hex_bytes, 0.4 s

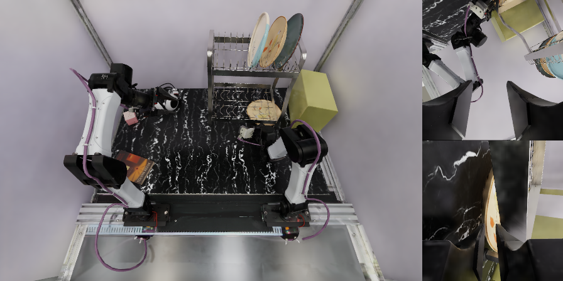R 263 815 570, -14 37 92, 16 -91 39, 15. L -153 510 451, 69 67 26, 9 -43 90, 47. Camera 853, -1 86 51, 100 1 0

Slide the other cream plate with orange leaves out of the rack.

7B07FE88681A7FE804D32800800800800800800785
